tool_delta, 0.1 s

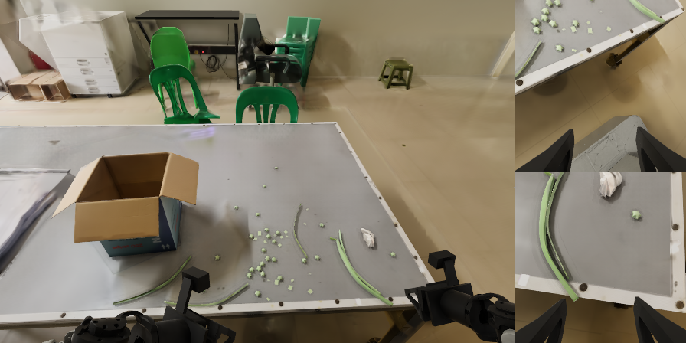R 391 597 293, -12 74 67, 98 -1 18, 56. L -64 508 175, 60 71 37, 77 -39 -50, 49. Base. Camera 693, 0 63 78, 100 -1 0

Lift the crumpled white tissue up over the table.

R500500500500500500501 L500500500500500500501 B510501500
